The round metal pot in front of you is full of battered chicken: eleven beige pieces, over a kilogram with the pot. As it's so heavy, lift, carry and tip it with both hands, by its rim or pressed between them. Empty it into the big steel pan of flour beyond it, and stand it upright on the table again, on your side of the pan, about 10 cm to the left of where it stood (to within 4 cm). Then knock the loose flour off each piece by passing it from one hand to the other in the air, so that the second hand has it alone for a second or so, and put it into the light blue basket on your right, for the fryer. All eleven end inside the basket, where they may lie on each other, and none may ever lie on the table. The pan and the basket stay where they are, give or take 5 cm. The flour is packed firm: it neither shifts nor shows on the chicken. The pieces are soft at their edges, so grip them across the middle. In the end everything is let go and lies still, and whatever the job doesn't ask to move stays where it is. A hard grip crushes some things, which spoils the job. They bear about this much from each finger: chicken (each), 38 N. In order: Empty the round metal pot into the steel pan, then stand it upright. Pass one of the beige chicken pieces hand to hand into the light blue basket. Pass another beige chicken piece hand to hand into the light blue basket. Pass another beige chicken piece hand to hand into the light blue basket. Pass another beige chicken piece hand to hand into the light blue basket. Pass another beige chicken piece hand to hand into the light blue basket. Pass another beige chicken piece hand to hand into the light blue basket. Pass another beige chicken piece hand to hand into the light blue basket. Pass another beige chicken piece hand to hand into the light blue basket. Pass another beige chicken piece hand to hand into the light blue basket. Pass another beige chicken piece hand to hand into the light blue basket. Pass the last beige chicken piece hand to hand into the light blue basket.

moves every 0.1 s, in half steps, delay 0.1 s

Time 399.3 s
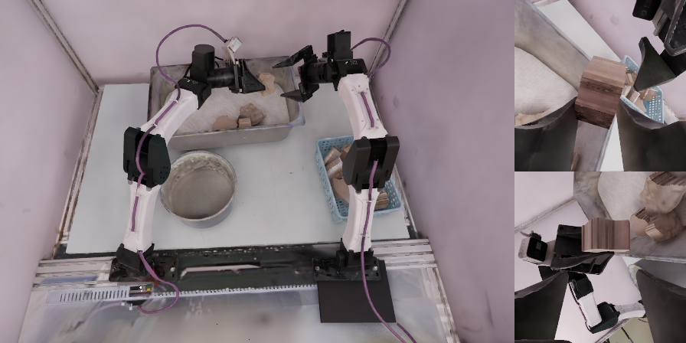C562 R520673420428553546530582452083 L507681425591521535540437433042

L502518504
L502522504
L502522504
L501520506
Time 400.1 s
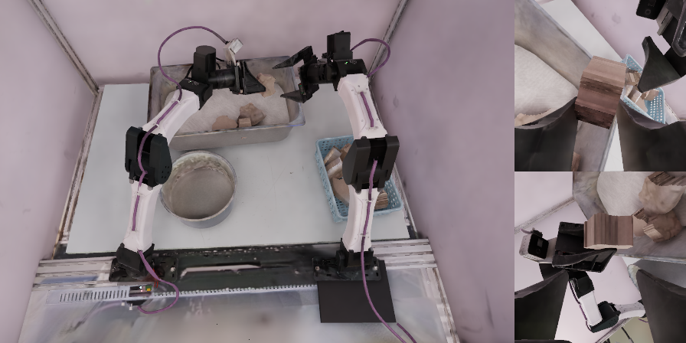C562 R520674420428553545530582451083 L507684425591522535540437434042

L500494500
L498494499
L498494499
L498494499
L500494500
L500494500
L500494500
L500496500
R499506502499502504500 L500496500
R496514502499504509500 L500496500
R489522509499508512500 L500496500
R484508516505508514500 L500496500
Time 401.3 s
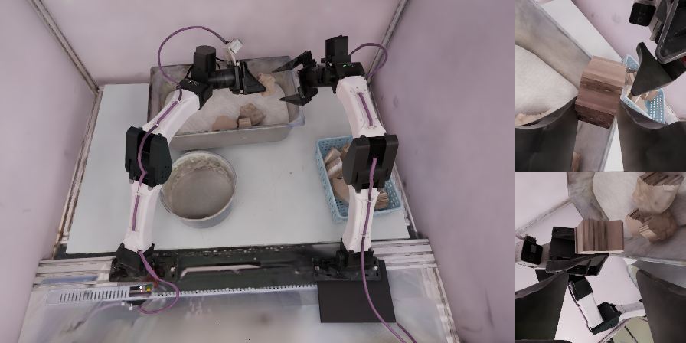C562 R520682420428555542527578444083 L507684425591522535540437434042

R467486528513506512500 L500496500
R453472535520504510500 L500496500
R441478541520502507500 L498496499
R437498546516502504500 L500496500
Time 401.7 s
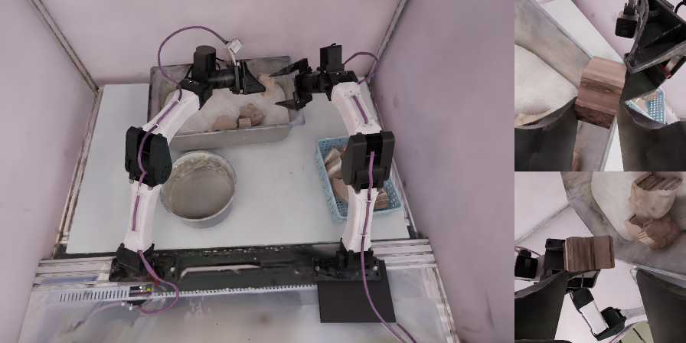C562 R516684422427552544523579444083 L507684425591522535541437434042

R452508547512504501500 L500496500
R466506544510506500500 L501494498
R482492532511506498500 L501494498
R491482523511504498500 L501492498
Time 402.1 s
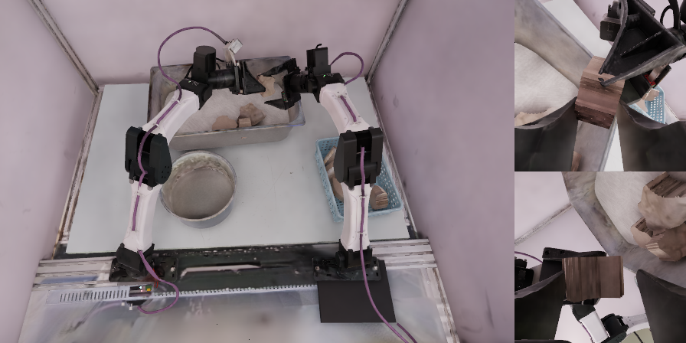C562 R509688426426550544522580444084 L507685426591522535541436435042

R496476519513504499491 L501494498
R497476518513504499491 L501494498
R498478516511504498482 L501494498
R498484513510502497482 L501494498
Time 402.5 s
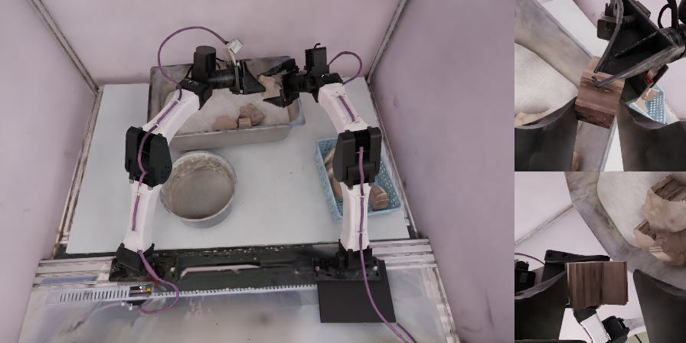C562 R508687427426549545521581445074 L507685425591522535541436435042

R499486512507502497482 L500494500
R500494507504502498482 L499496502
R499498504501502498482
R499500502501500498482
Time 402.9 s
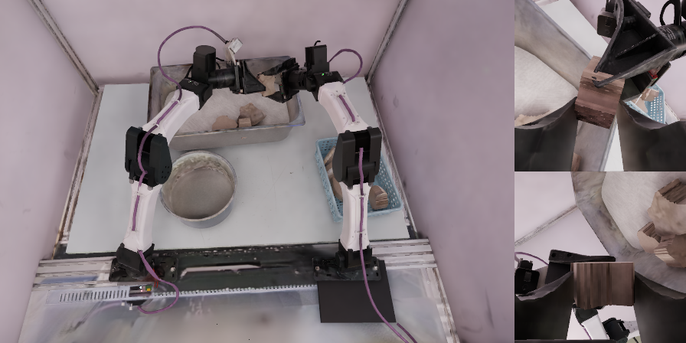C562 R508686428426548547521583448061 L507684426591521535540437434042

R499498502501500498491
R499498502501500498491
R500498500503500500491 L500500497500500500522
L500500497500500500522
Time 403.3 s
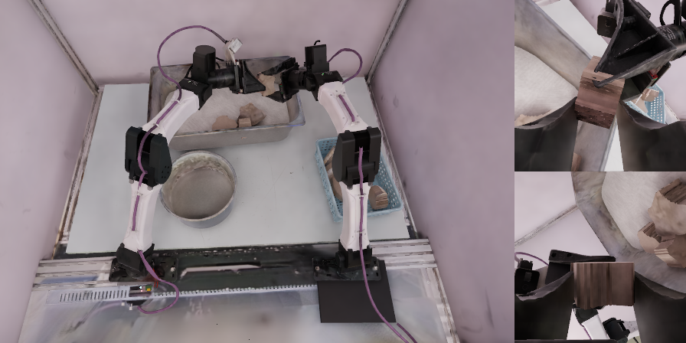C562 R508686429426549547521583448061 L507684426591521536540437434044

L501502496500500500518
L500504497
R501496496 L500504497
R501496496 L500506497
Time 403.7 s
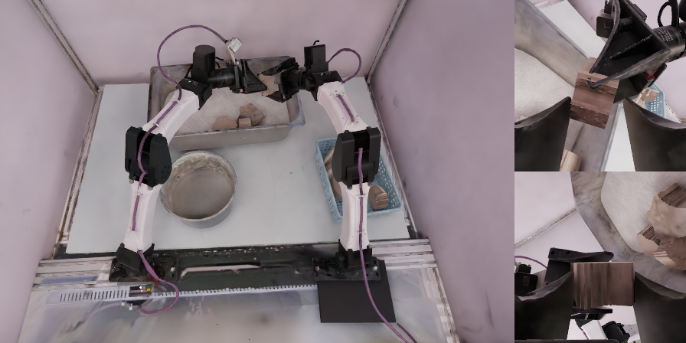C562 R508686429428550548521582448061 L507683426591520535540437433062

R501496496 L500506497
R501494496 L490504493
R502490497 L481502489
R514480491 L458498482
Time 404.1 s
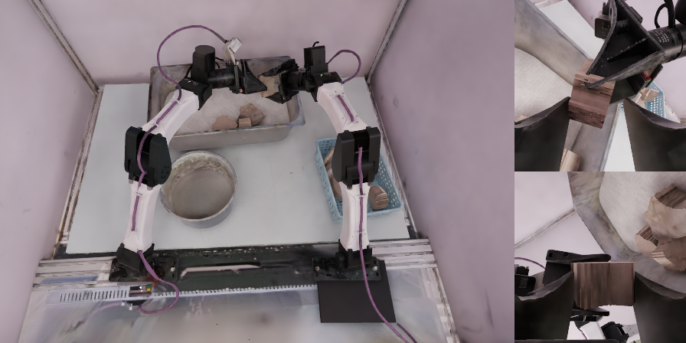C562 R508687429428550548522582447061 L507683425591521535540437434062

R526474482 L442490481
R548472475506496492490 L429482479503504502500
R567462472513494482490 L417472482509506501500
R585460468519490470490 L411470490520514510522
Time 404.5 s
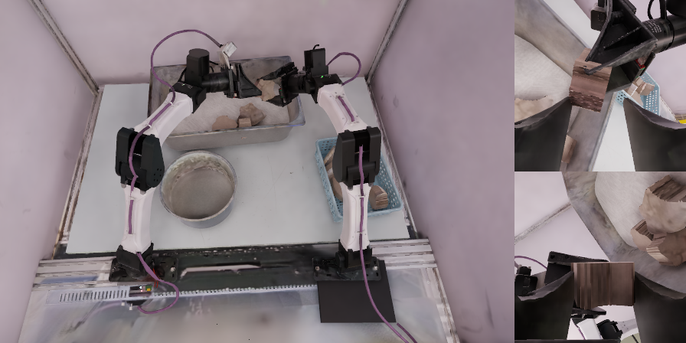C562 R509689426426550545524582448060 L501682421592521534540436434062

R589460458521484464490 L411486490523520516522
R582462451524478460490 L415512491527528524516
R579464446524476456490 L415526491529532528500
R579472438523478455490 L418548490529534528500
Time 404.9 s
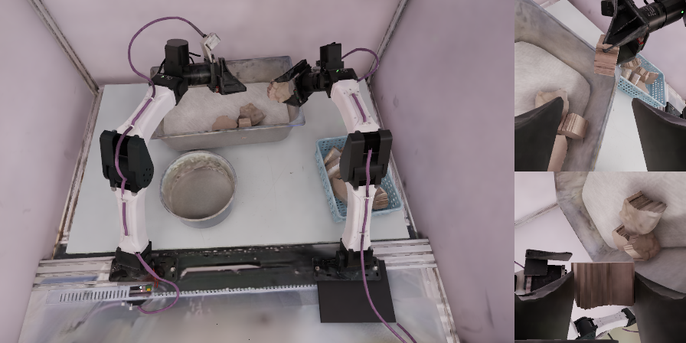C562 R521688423430556544539582457060 L489674419593521530537448423084

R580474437523478455490 L421574490525534530500
R582476434522480456490 L427610492516534529500
R582480434519480457490 L431632493510532527500
R582488431516480457490 L437638489507530525500
